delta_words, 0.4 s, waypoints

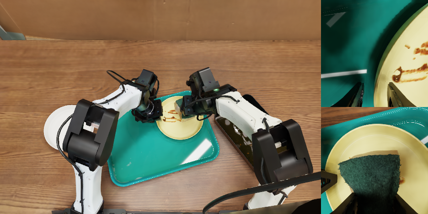R 90 833 398, -35 90 27, 93 33 15, 35. L -23 890 382, 32 95 1, 94 -32 9, 26. Camera 915, -1 90 44, 100 1 0

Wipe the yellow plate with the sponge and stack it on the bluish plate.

R right 2 down 18 near 8 tipnear 1 tipright 1 close 4 L tipaway 0 close 3
